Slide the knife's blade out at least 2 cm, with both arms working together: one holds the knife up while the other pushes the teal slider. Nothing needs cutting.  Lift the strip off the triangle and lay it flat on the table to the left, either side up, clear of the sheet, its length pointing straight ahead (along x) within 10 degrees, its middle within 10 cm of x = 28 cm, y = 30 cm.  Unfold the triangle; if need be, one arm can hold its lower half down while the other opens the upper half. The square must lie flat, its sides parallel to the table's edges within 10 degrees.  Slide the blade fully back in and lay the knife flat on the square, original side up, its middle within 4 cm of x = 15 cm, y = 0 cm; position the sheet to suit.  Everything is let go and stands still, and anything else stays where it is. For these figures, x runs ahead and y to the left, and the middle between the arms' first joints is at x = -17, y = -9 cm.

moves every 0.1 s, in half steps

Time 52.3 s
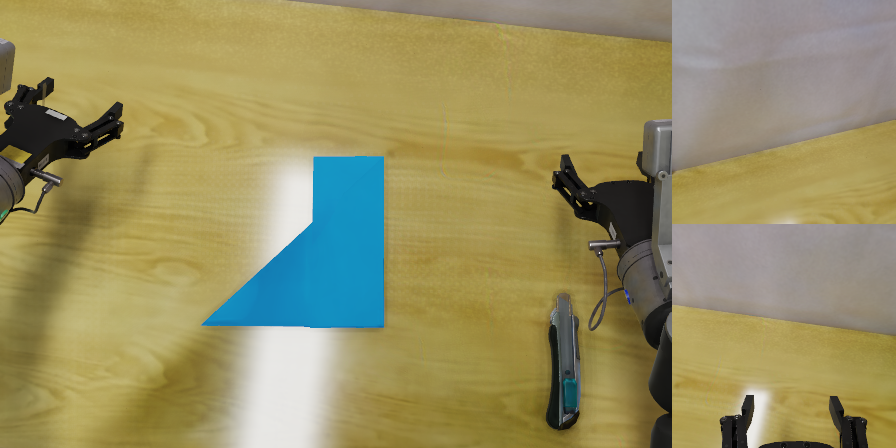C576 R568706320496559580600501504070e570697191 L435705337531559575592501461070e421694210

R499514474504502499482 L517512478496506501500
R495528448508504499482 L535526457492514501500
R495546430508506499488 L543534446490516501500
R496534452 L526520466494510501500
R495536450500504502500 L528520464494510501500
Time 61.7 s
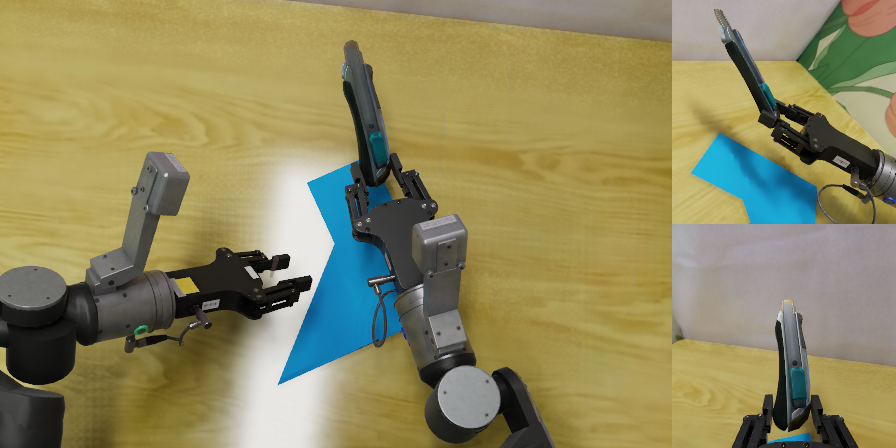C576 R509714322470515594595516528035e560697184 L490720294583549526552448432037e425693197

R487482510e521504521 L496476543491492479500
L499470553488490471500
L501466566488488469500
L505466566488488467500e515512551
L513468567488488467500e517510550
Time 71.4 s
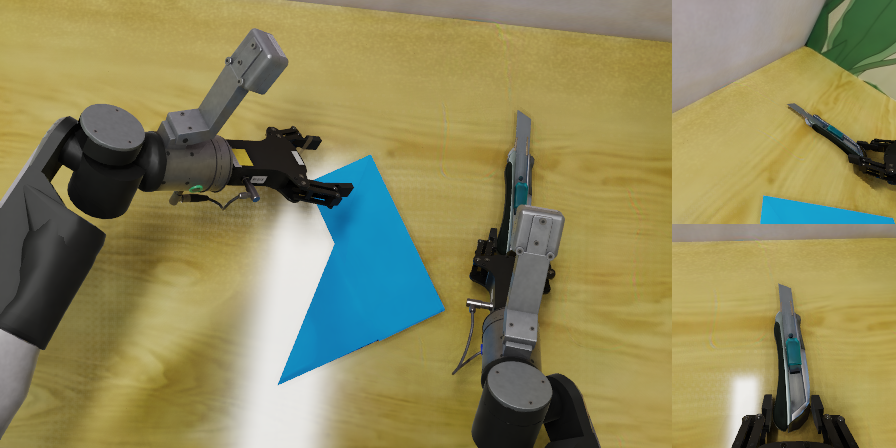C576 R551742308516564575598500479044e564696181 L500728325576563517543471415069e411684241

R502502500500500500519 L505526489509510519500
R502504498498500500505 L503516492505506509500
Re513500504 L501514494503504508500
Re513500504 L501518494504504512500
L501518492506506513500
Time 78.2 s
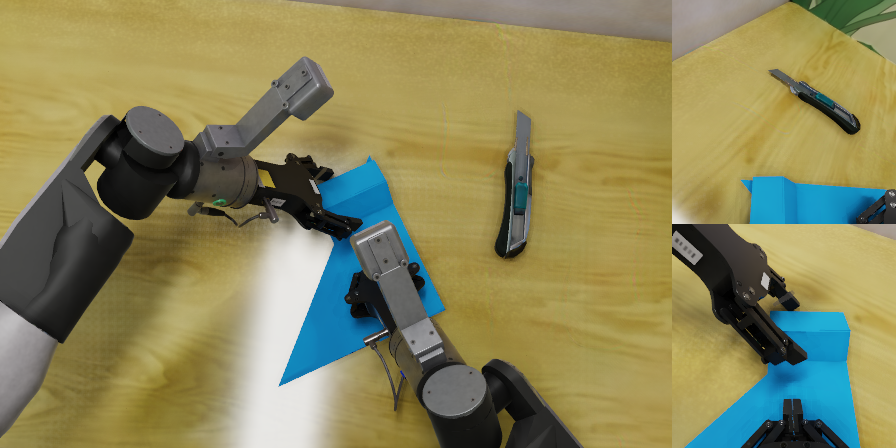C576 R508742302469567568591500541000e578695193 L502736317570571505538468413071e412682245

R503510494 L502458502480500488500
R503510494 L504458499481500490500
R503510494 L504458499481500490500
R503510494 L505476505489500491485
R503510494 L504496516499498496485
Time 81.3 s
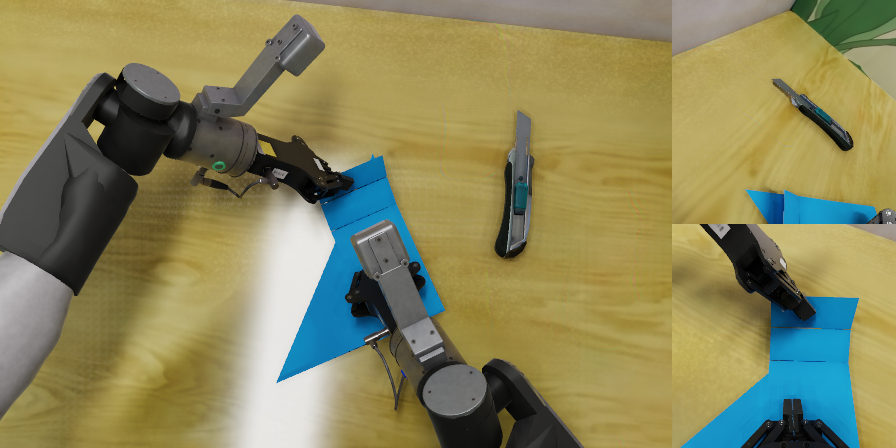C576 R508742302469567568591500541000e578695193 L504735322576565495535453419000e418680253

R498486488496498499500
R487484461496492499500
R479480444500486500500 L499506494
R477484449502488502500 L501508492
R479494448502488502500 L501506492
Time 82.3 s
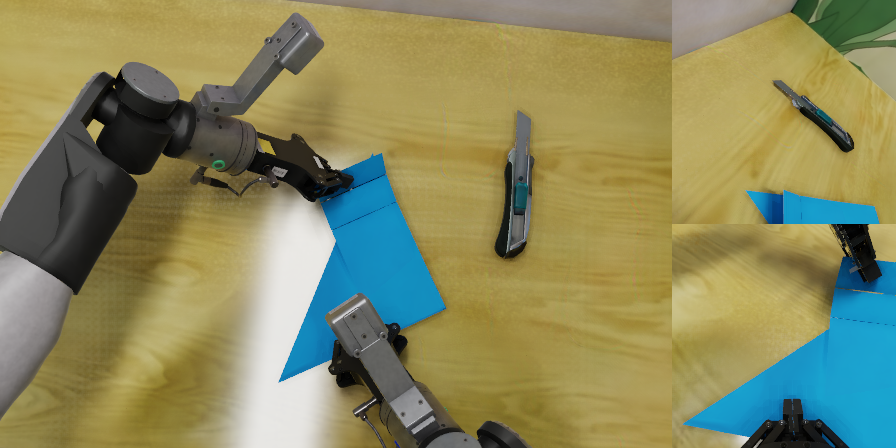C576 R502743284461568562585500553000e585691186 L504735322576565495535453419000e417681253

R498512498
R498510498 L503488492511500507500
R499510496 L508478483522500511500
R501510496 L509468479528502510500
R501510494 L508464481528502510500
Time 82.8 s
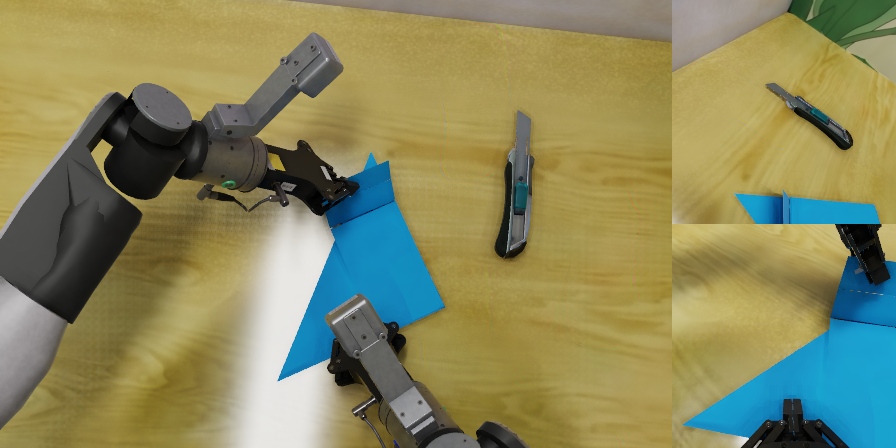C576 R501743284460567563585500553000e585691186 L506730319571571505538468413000e414682248

R501510494 L506460487528500510500
R501510494 L505464489523500509500
R501510494 L501472494517500508500
R501510494 L498476498513500506500
R501510494 L498480502513500504500
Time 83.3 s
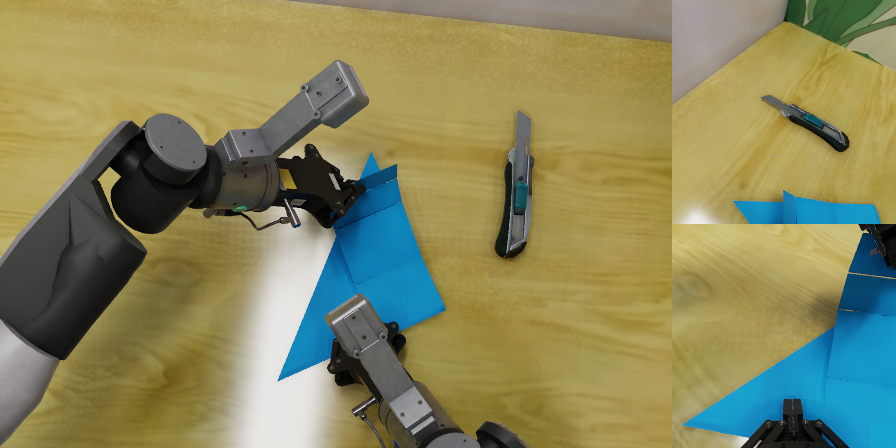C576 R501743284460567563585500553000e585691186 L507723317566574516539485409000e412682244

R501510494 L497484504511500505500
R501510494 L496486503508498503500
R501510494 L497484504508498503500
R501510494 L498486502509500505500e489490506
R501510494 L497484504509500505500e487488508
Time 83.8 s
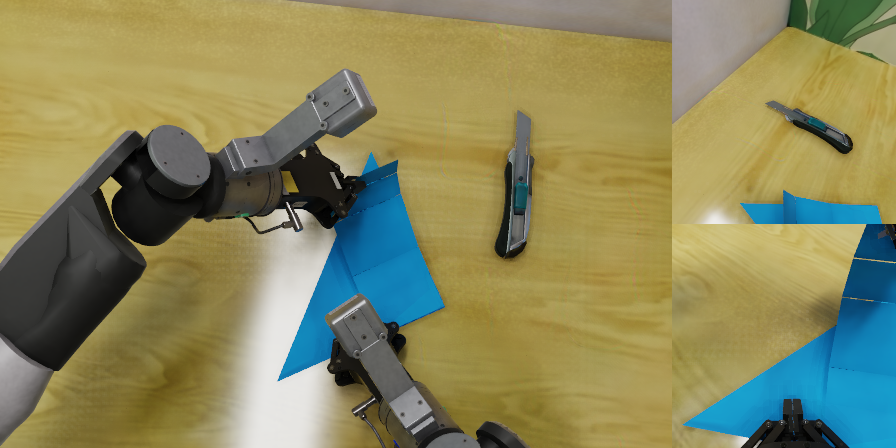C576 R501743284460567563585500553000e585691186 L507719317563574522540493409000e410682244

R501510494 L498490502
R501510494 L498496502
R501510494
R501510494
R501510494
R501510494
R501510494
R501510494
R501510494
R501510494
R501510494
R501510494
R501510494
R503486490 L474500516502504502500
R504464487 L447502529505508505500
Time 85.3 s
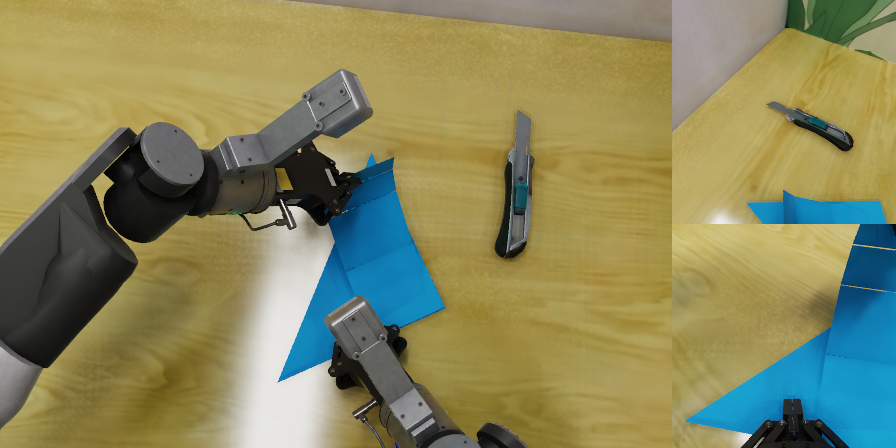C576 R502742283461568562584500554000e585691185 L506718317563574522538495408000e408680244

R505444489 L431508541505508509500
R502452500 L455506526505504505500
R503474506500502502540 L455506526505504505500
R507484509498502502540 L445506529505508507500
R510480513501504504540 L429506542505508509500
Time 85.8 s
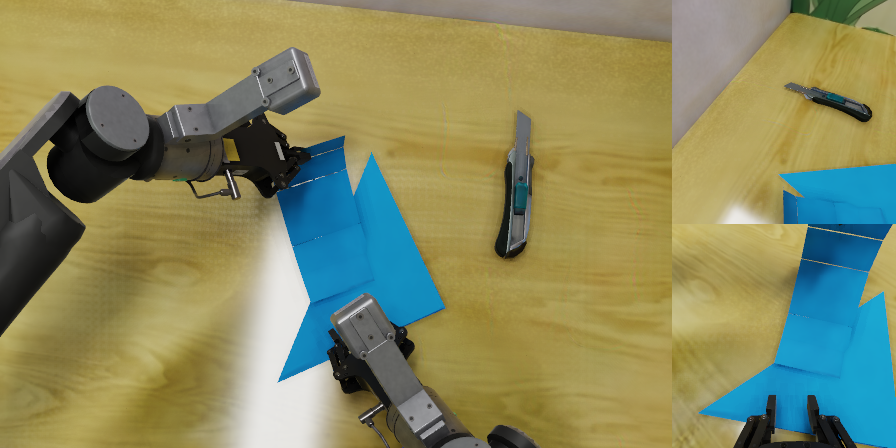C576 R503735282461569561585501553035e586690184 L490720326561577521531501405000e401672247

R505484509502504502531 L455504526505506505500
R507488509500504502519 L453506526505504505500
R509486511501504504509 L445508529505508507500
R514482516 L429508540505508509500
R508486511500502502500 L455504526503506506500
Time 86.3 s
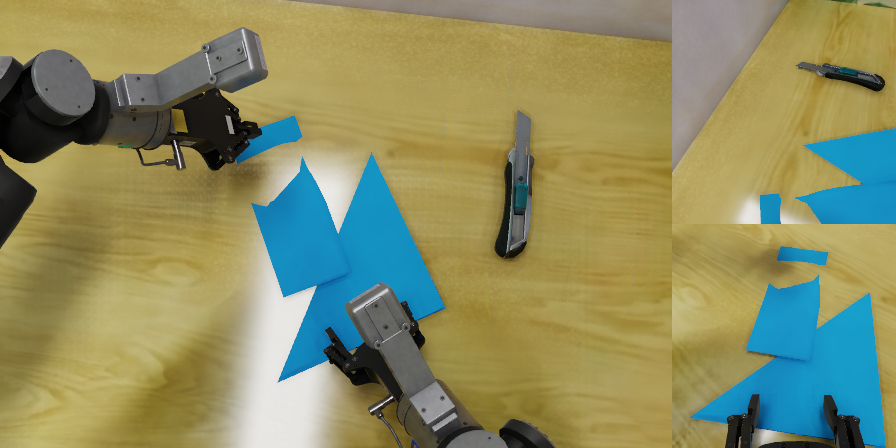C576 R506734283462569561586503551060e586690184 L477720333559578520525507403000e397666249

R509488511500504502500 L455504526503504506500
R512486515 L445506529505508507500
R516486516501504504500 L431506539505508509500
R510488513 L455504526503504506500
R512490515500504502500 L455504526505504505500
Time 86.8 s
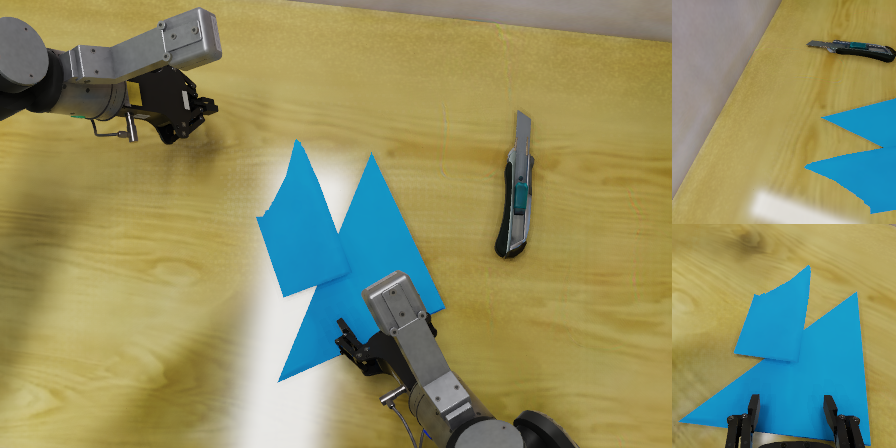C576 R509733285463570561587505548060e586690184 L466721340556580520518511402000e396663252

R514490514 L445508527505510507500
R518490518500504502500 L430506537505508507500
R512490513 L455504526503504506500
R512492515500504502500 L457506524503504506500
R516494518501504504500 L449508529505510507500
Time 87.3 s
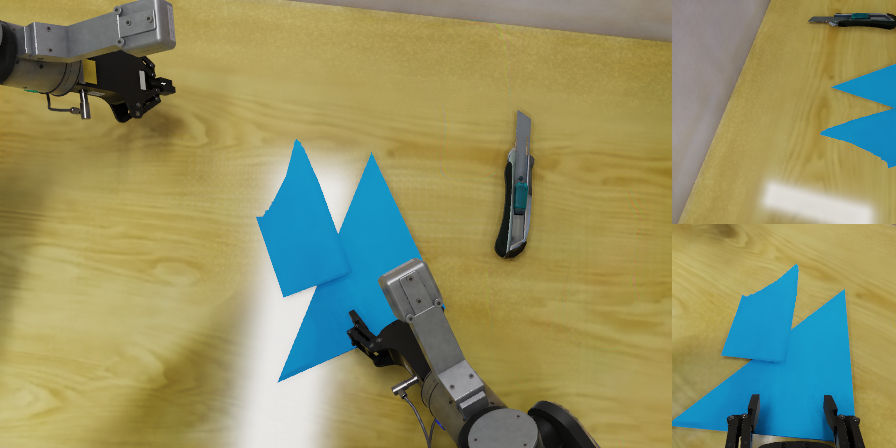C576 R513733288463570561589507546060e587690184 L452723347553582519510516402000e397660255

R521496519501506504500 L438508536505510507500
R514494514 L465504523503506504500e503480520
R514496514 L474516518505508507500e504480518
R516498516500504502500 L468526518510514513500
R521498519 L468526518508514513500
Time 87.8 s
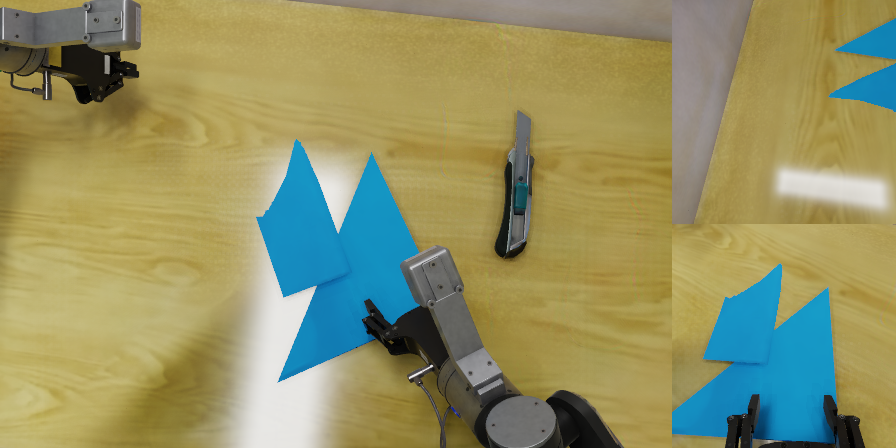C576 R517734290464570561590508543060e587690184 L443725352550585519501522402000e398657260

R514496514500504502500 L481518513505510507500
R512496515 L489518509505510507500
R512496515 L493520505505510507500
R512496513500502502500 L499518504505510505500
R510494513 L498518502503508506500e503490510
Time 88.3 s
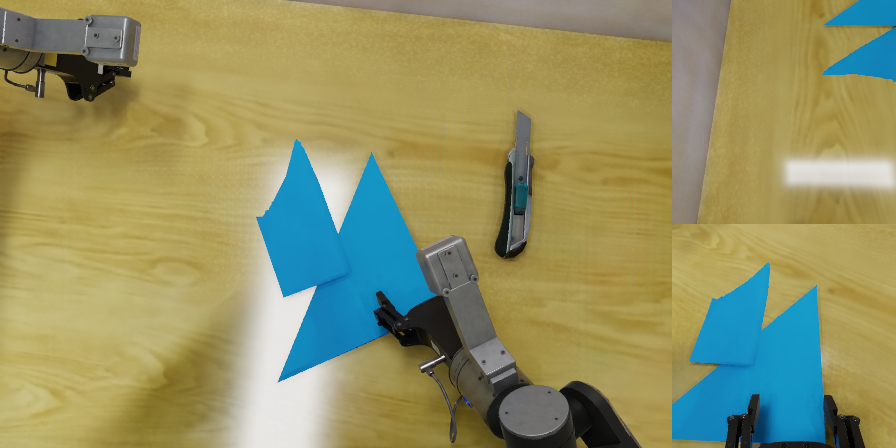C576 R520735292465571561591510541060e588690185 L440730355546587519490527404000e401657262

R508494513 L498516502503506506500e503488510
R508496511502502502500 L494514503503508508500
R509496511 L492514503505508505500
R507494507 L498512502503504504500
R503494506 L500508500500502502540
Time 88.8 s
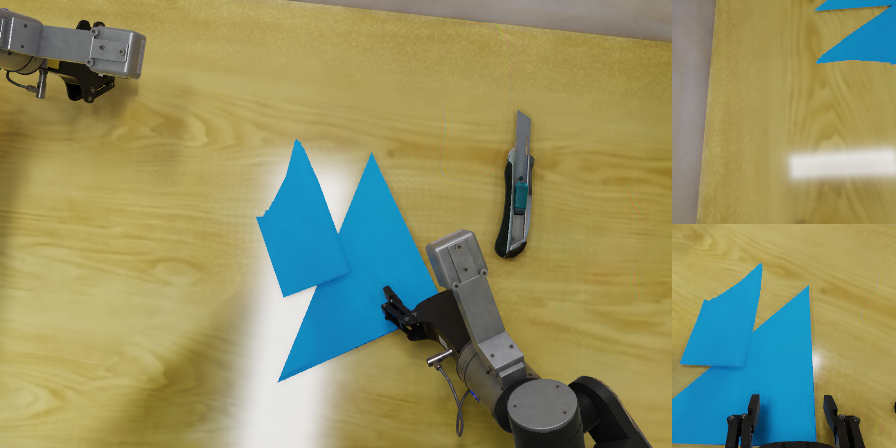C576 R522736294465571561591510540060e588689185 L439733356544588520484529406004e402655264

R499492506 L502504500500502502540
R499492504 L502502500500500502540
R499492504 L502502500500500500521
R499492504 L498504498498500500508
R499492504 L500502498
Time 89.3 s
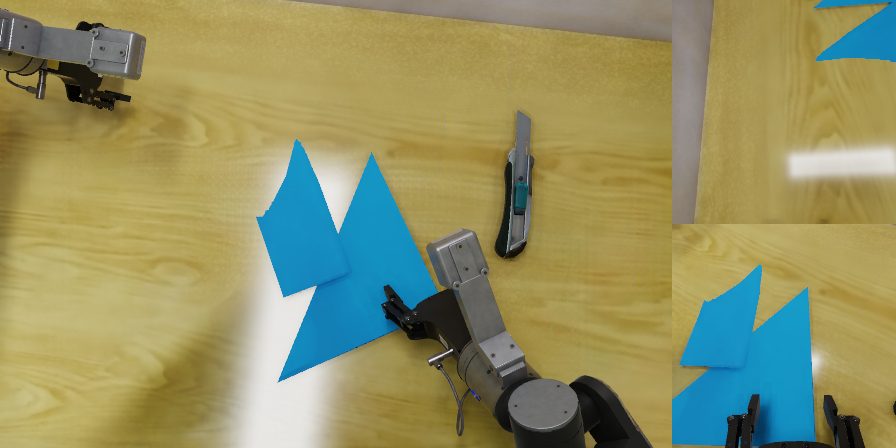C576 R522735294465571562591510540060e588689185 L438733355543588520484529406049e402655264

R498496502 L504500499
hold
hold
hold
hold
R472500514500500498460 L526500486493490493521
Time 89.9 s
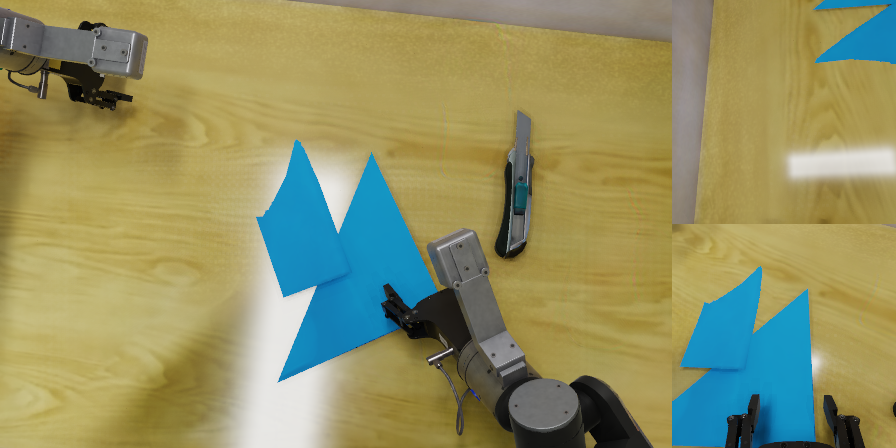C576 R522735295465570562591510540054e587690186 L440733355544588519486528405053e402656264

R445500527502500498460 L553500473484480486521
R456500520502500500460 L539500477489488489513
R458502520502500498471 L537500475489488489500
R447506525501500496484 L550498469484480484500
R456502518 L537502477489488489500
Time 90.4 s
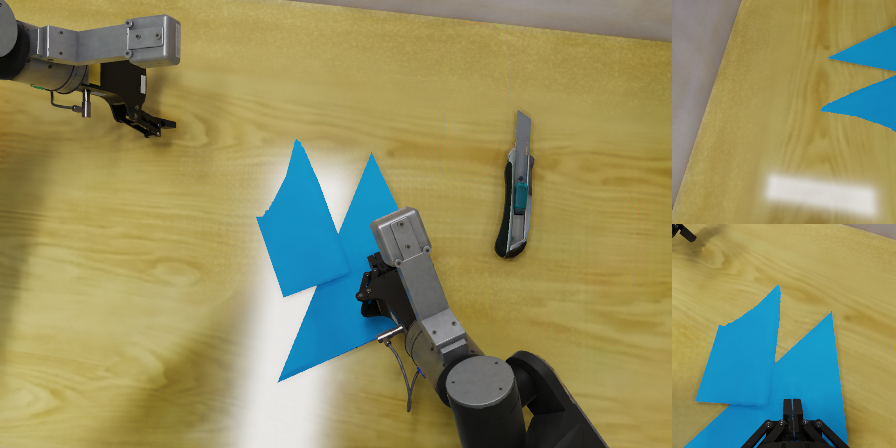C576 R509735301467570564591507540000e577695193 L452733349551585515502516401069e401658261

R456502520502498498500 L535502477489488489500
R447506527503498496500 L553498473484480484500
R456504518 L538500479488486487500
R458504520502500498500 L537500477488486487500
R447506527501500496500 L553498473484478484500e494508487
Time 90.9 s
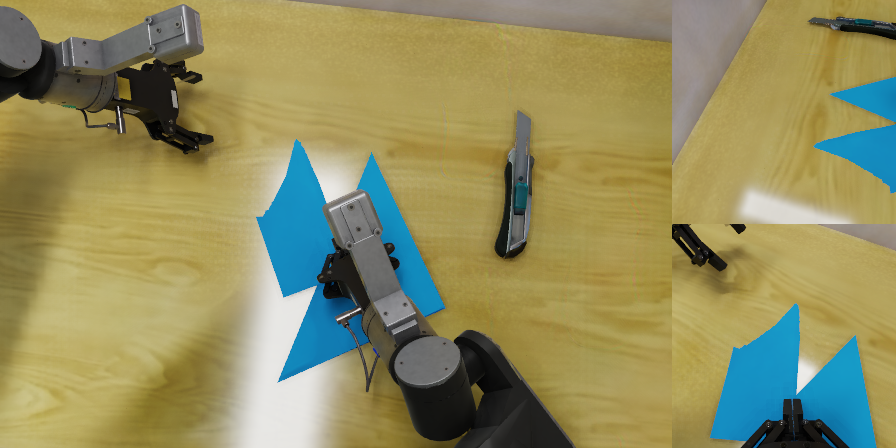C576 R499736306468569565591504541000e569698200 L463733343559580514518503402069e400661258

R456502516 L537502477489488489500e495502493
R458502520502498498500 L533504473487488492500
R453506524503500496500 L545500474484482486500
R458502518 L537500477489488489500
R469508512e490498532 L526514482493492493500
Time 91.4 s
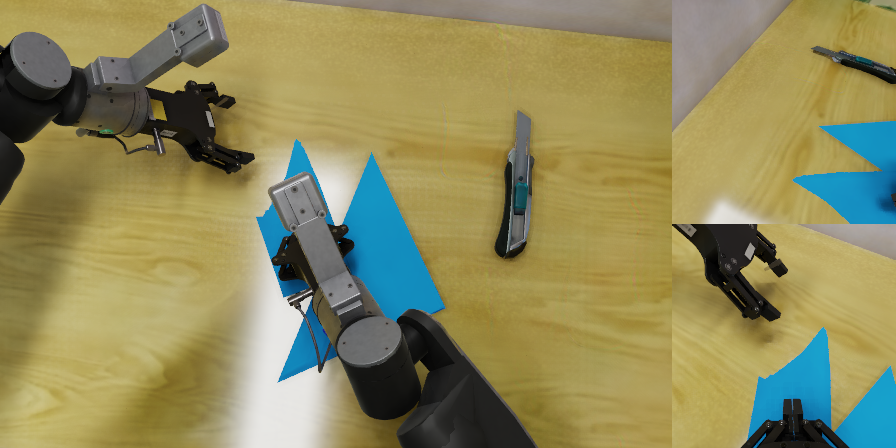C576 R488736311468568566591502541000e561699206 L473734338564575512529490405069e400664256

R474516514501500496500e496498533 L524522487493492493500
R476516513 L524528485491492493500
R485510506 L513514492496494497500
R492512503 L502512498
R493516505 L500514500
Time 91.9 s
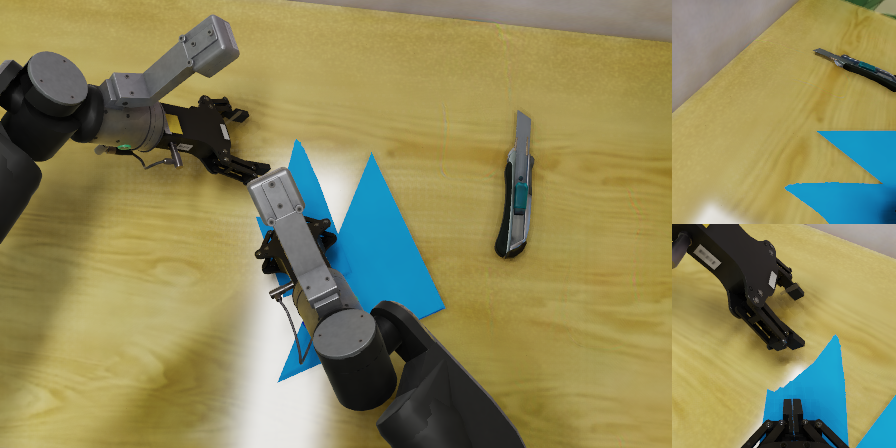C576 R484739314470568567591500541000e559699211 L476738336566574512533486407069e402666255

R490518503 L500516500
R492516503e506498517 L500516500
R496516501e512496517 L500516500
R502516502 L500516498
R504518499 L500516498
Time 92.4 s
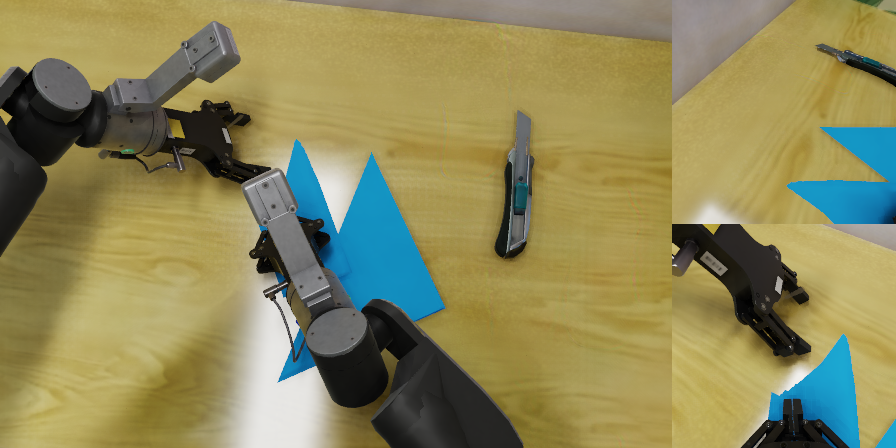C576 R482742314469568567591501541000e560698214 L476741336566574512533486407069e403668255

R502516498 L498512500
R502510498 L500508500
R504508497 L498508498
R504508497 L497508496
R504508497 L497508496
R504508497 L497508496
R502506498 L497508496
R502506498 L497506496
R502506498 L497506496
R502506498 L497508496
R502506498 L497508496
R502506498 L497506496
R502506498 L497506496
R502506498 L497506496
R502506498 L499504490
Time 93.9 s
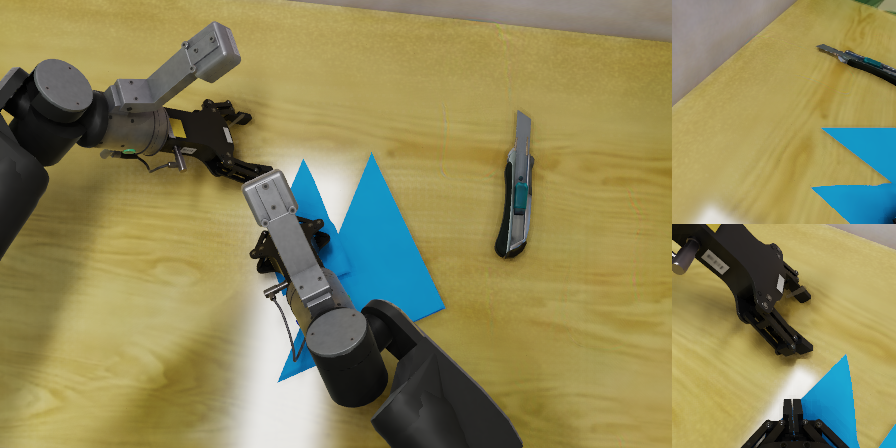C576 R482743315469568567591500541000e560698214 L477742336567573513533486407069e403668255

R502506498 L500500486
R502506498 L502500482
R502506498 L502498486
R502506498 L501492490496500497500
R501506496 L499488494491500495500
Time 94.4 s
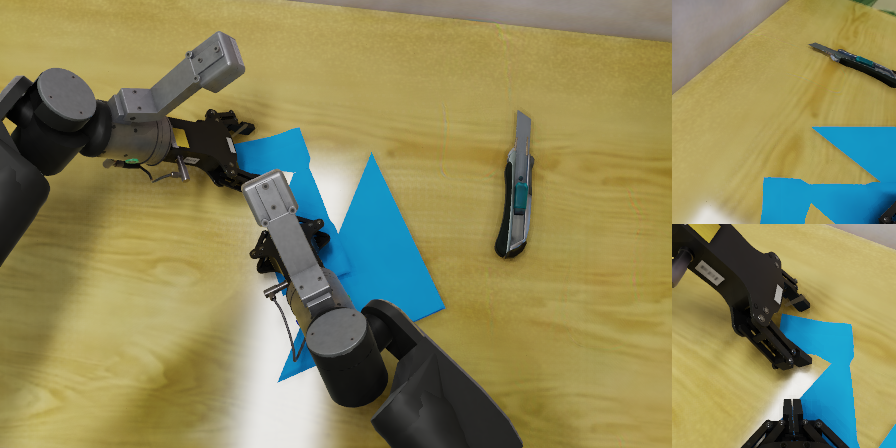C576 R482743315469568567591500541000e560698214 L478742333567574511533485407069e402668254

R501506496 L496478501487500496500
R502506498 L499470504485498494500
R502506498 L505462505485498492500
R502506498 L504462501483500492500
R502506498 L504460501481500490500
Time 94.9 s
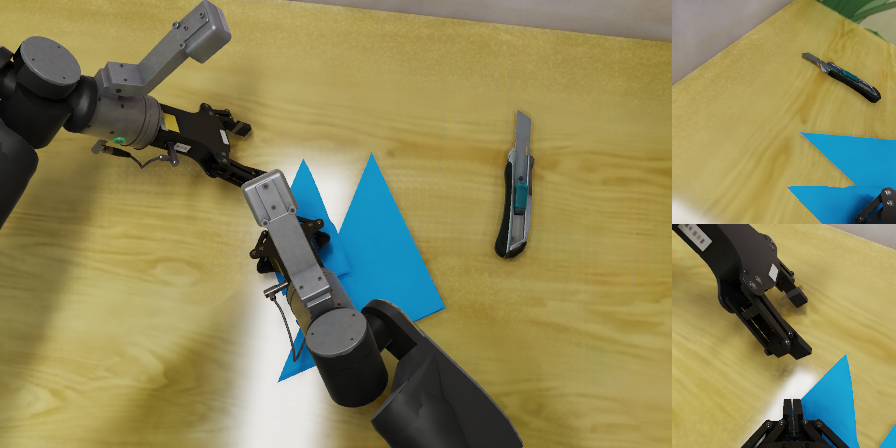C576 R482743315469568567591500541000e560698214 L477735331571571499532468411069e403666258

R502506498 L506460499481500490500
R501506496 L506460497481500490500
R501506496 L507462495479500491500
R502506498 L507482505487498496486
R502506498 L506498515498498498486
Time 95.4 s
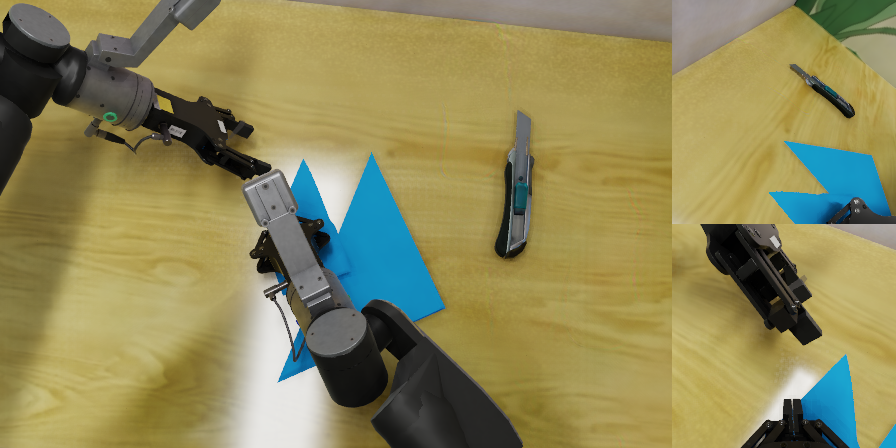C576 R482743315469568567591500541000e560698214 L478729330574566489530452417061e406664262

R501506496 L506506513502500498477e508490515
R501506496 L506508513502500498485e508488517
R502506498 L502510516500500500477
R502506498 L506508515502500500484
R501506496 L505502509502500500490
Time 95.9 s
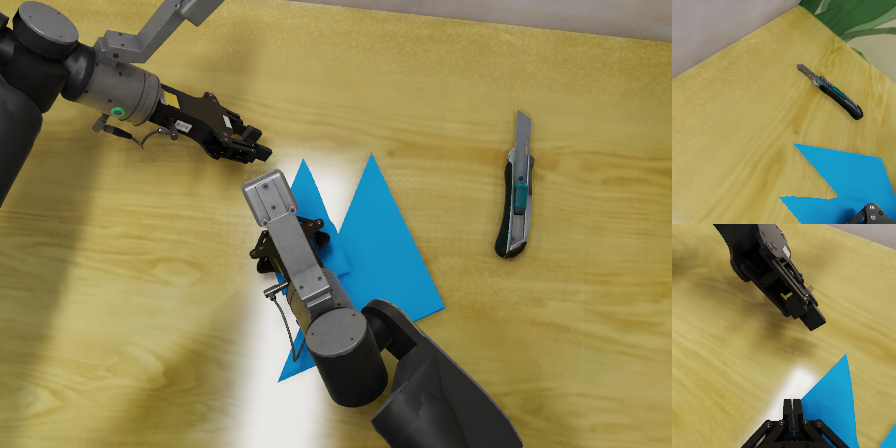C576 R482743315469568567591500541000e560698214 L479733333574566489530452417029e409663265

R501506496 L503502508502500498484
R502506498 L504504512502500498485
R502506498 L505504509500502500491e510490515
R501506496 L508502511500502500484e510486517
R501506496 L504502516502500500485
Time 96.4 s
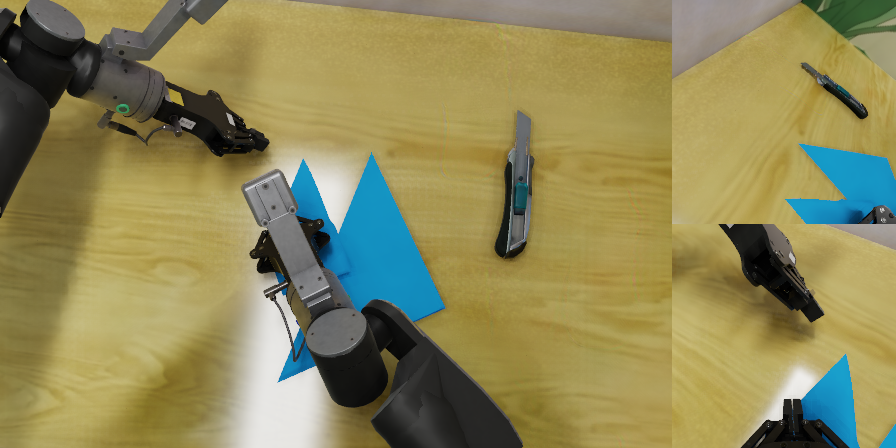C576 R482743315469568567591500541000e560698214 L480735335574566489530452417003e412662268

R502506498 L504500512502500498494
R502506498 L505496505
R501506496 L504492503
R501506496 L504492503
R502506498 L504492503
R502506498 L504492503
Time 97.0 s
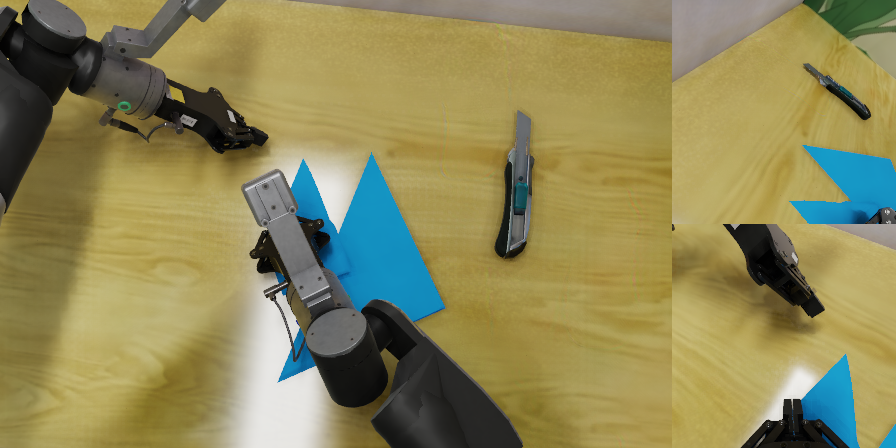C576 R482743315469568567591500541000e560698214 L480736335574566489529453417000e413662269

R501506496 L502494502
R501506496 L502496502
R501506496
R502506498
R502506498
R501506496
R501506496
R501506496
R502506498 L496502499513500506540
R502506498 L492506499528500510540
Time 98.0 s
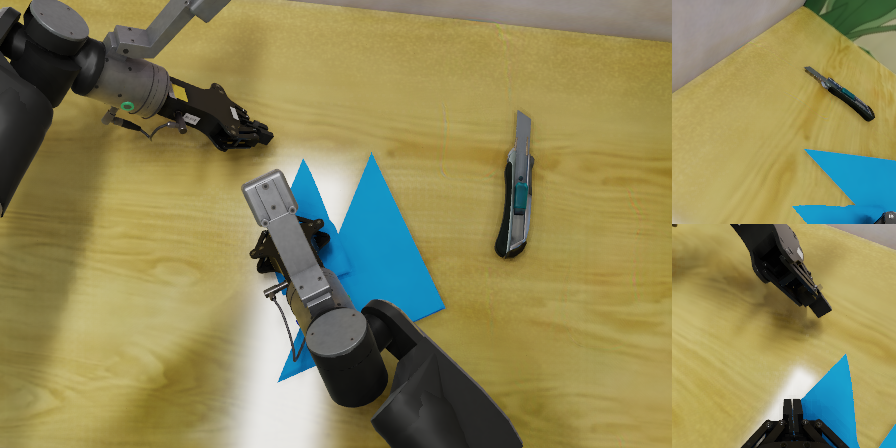C576 R482743315469568567591500541000e560698214 L480735337573568494530459414018e410662267

R501506496 L487508492532500512540
R501506496 L485510490530500512540
R501506496 L487508490530502512528
R501506496 L485510492532502512515
R502506498 L487518492528500510500
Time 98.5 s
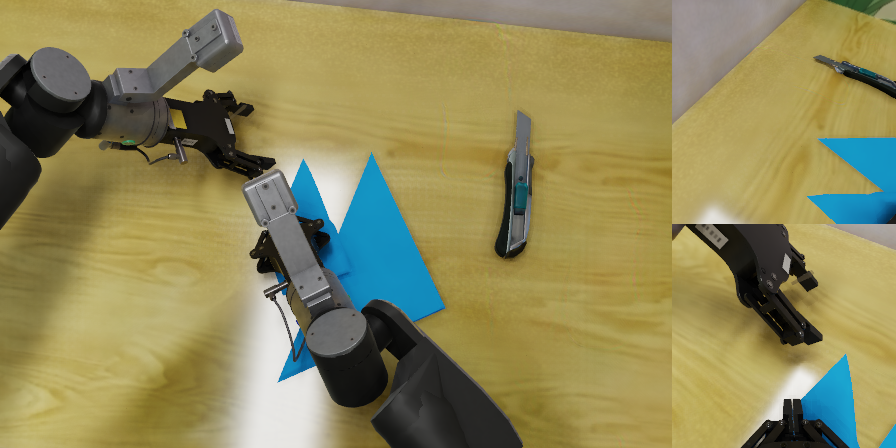C576 R482743315469568567591500541000e560698214 L478736337566573515533489406069e400662257

R502506498 L489524489523500509500
R501506496 L493528491513500506500
R501506496 L495530493
R501506496 L496528497
R501506496 L497526496
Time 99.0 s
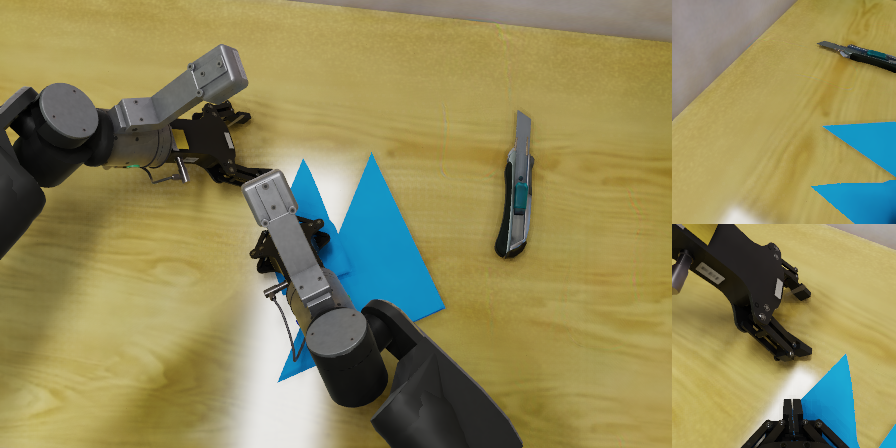C576 R482743315469568567591500541000e560698214 L477742336564574521534498406069e398663254

R502506498 L497520496
R501506496 L499512492
R501506496 L501506490
R501506496 L500506486
R501506496 L496504488
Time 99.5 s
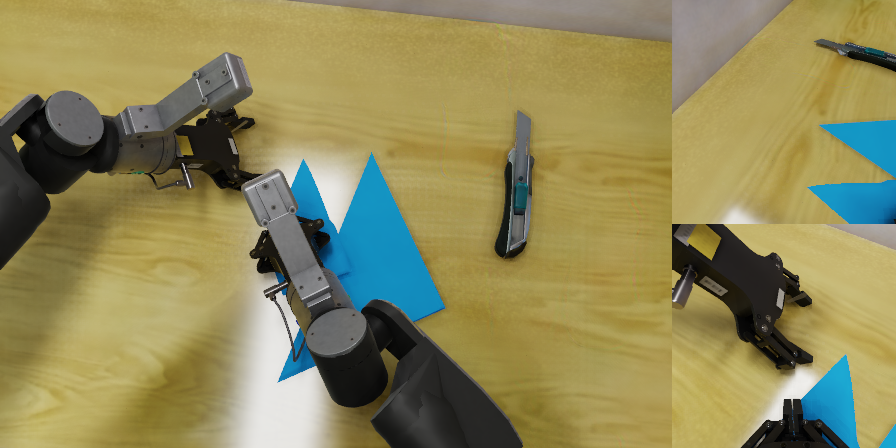C576 R482743315469568567591500541000e560698214 L478743334564574521533498406069e398664254

R501506496 L496504488
R501506496 L496504488
R501506496 L497504490
R501506496 L495506495
R501506496 L496506497
